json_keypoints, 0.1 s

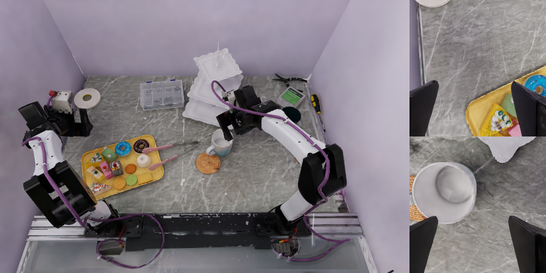R 330 -141 132, 43 27 -86, 52 -86 -1, 90. L 342 454 160, 80 -9 -59, -11 -99 1, 90. Camera -183 4 944, 52 -3 -86, -1 -100 2
{"right": {"points": [278.5, -172.8, 235.3, 301.2, -93.3, 132.3, 358.1, -187.8, 131.0]}, "left": {"points": [245.1, 465.2, 230.1, 335.7, 399.4, 160.3, 347.6, 508.4, 159.2]}}

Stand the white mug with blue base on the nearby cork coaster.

{"right": {"points": [282.3, -171.5, 243.6, 309.2, -89.2, 143.9, 368.0, -182.6, 143.8]}, "left": {"points": [245.2, 465.2, 230.2, 335.7, 399.4, 160.3, 347.6, 508.4, 159.1]}}
